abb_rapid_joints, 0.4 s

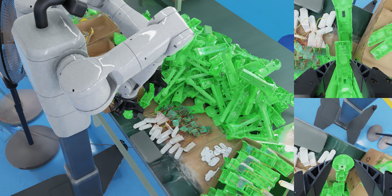R joints 14 -91 -58 -117 -17 9 25, 238 17 79, 7 18 -98, -45 88 13, 53. L joints 5 -68 28 -88 6 -3 -61, 385 68 80, -2 3 -100, -33 94 3, 46. Camera -205 -829 1141, 37 59 -71, 85 -53 0
T_ROB_R: MoveAbsJ [14.2,-91.5,-57.7,-117.1,-17.2,8.7,25.3], vmax, fine, tool0;
T_ROB_R: g_MoveTo 53.2;
T_ROB_L: MoveAbsJ [5.2,-67.5,27.8,-87.7,6.4,-3.0,-61.4], vmax, fine, tool0;
T_ROB_L: g_MoveTo 45.7;

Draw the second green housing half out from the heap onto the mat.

T_ROB_R: g_MoveTo 12.6;
T_ROB_L: MoveAbsJ [5.2,-67.7,27.8,-87.7,6.4,-2.9,-61.5], vmax, fine, tool0;
T_ROB_L: g_MoveTo 31.0;
